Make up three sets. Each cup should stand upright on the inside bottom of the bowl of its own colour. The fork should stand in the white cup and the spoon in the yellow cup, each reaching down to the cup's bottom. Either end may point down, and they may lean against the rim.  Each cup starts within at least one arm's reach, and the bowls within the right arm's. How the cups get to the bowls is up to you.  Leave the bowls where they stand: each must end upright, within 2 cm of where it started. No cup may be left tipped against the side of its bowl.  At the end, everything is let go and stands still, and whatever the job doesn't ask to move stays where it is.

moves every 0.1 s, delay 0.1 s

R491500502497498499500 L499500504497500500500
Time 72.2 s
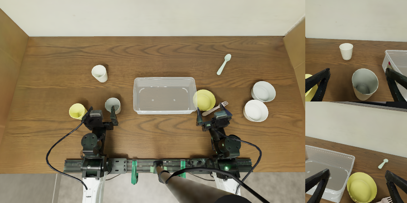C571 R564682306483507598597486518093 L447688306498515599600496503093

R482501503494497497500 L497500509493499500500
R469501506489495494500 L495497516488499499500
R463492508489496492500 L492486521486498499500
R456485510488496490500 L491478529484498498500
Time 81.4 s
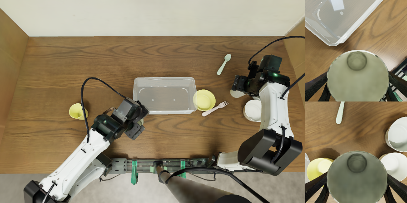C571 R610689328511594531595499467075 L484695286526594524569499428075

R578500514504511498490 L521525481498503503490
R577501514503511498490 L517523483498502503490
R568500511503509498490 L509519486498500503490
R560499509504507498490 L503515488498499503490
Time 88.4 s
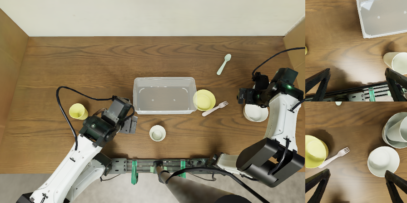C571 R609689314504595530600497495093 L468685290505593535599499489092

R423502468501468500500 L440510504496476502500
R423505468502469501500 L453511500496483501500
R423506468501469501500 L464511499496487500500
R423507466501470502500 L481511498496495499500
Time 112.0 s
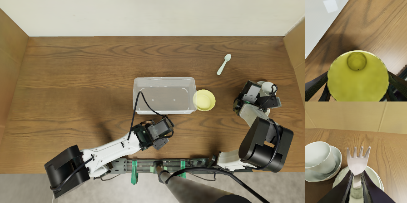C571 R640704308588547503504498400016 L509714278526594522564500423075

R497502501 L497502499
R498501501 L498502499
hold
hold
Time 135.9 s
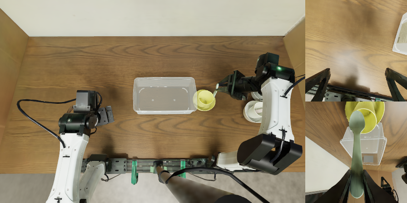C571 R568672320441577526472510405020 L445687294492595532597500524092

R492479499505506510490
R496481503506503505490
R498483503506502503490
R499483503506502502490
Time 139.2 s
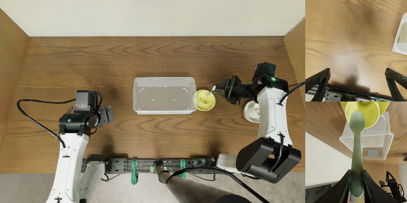C571 R567679321437570534466514407020 L445687294492595532597500524092

R497540493
R497539493497500501490
R497536493496500501490
R497529493496500501490
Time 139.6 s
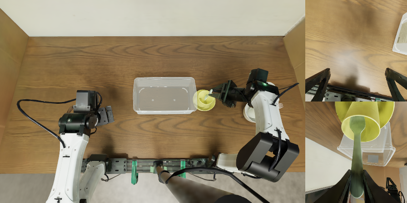C571 R567688322437570534466515407020 L445687294492595532597500524092

R496523493497500501490
R496517493
R496513492497500501490
R496511493497500501490
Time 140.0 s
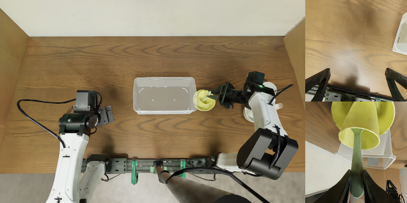C571 R567692322437570534466514407020 L445687294492595532597500524092

R496510493497500501490
R497510493497500501490
R496510493497500501490
R497508494
R498504497
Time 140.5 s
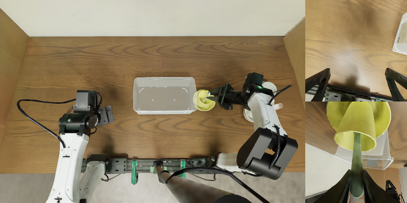C571 R566694320436570533466513407020 L445687294492595532597500524092

R499502499
hold
hold
R500501499499501500529
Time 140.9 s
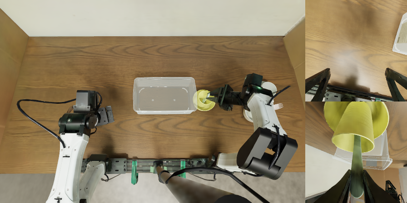C571 R566695320436570533466512407020 L445687294492595532597500524092

R500501500499501500529
R500500500500500500519
hold
hold
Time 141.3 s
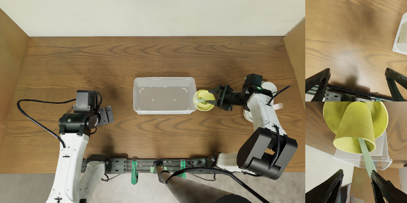C571 R566695320436570532465512407048 L445687294492595532597500524092

hold
R504492498
R508485496
R511473490
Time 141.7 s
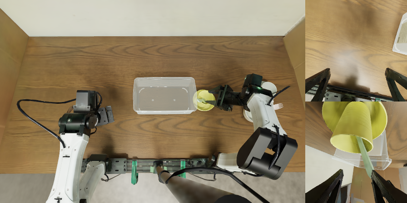C571 R566695319436570531465509407048 L445687294492595532597500524092

R516462490505500498500
R512457483508499497500
R507455476510498496500
R502460472510497496500
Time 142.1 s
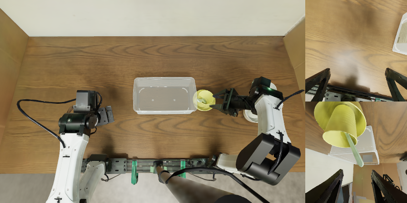C571 R569688311435570528463502407048 L445687294492595532597500524092

R500465472511497496500
R501476484510498496500
R501485495508498497500
R501492500505498499500
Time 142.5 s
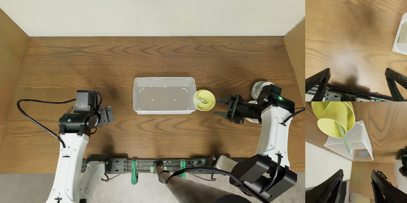C571 R568679302436570531464509407048 L445687294492595532597500524092

R501494500503499499500
R501494500503499500500
R501494500
R501494501503499500500
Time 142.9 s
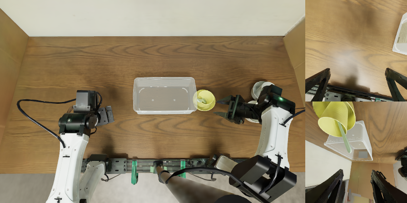C571 R569679302436570531465510407048 L445687294492595532597500524092

R500494502
R500494502
R500495502
R501496502
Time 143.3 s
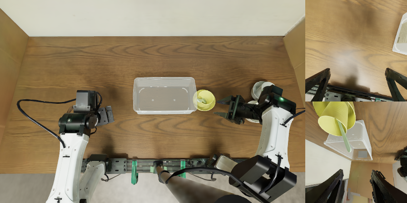C571 R569678302436570532466511407048 L445687294492595532597500524092

R500497501
R500498501
hold
hold
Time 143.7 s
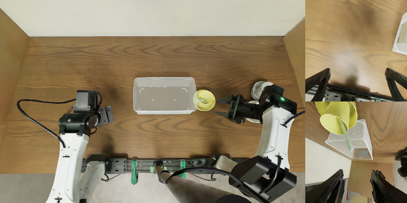C571 R569678302436569533466512407048 L445687294492595532597500524092

hold
hold
hold
hold
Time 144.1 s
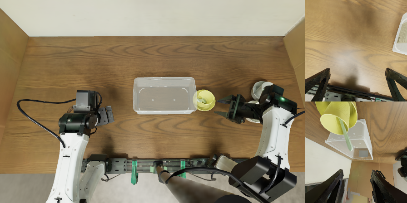C571 R569678302436569533466512407048 L445687294492595532597500524092

hold
hold
hold
hold
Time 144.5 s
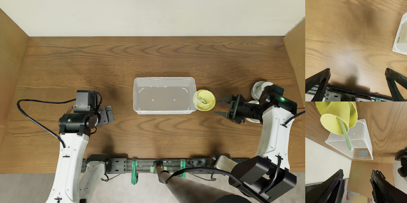C571 R569678302436569533466512407048 L445687294492595532597500524092

hold
hold
hold
hold
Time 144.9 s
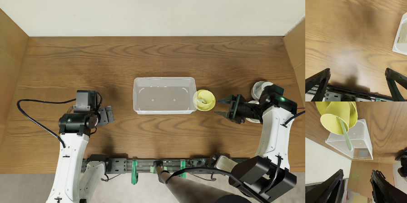C571 R569678302436569533466512407048 L445687294492595532597500524092

done
